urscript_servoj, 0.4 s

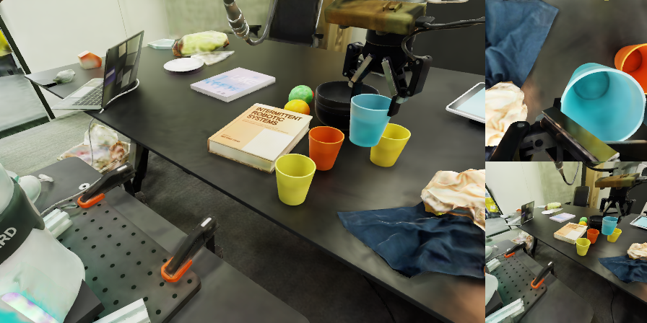R joints -8 23 -9 -116 2 139 -2, 572 -174 183, 0 -2 -100, 28 96 -2, 78. Camera 40 -310 412, 61 53 -58, 65 -76 -2
servoj([-0.1339, 0.4038, -0.1602, -2.0283, 0.0308, 2.4312, -0.0333])
rq_move(38)

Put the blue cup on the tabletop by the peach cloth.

servoj([-0.2280, 0.5771, -0.1500, -1.9264, 0.1054, 2.5014, -0.0869])
rq_move(148)
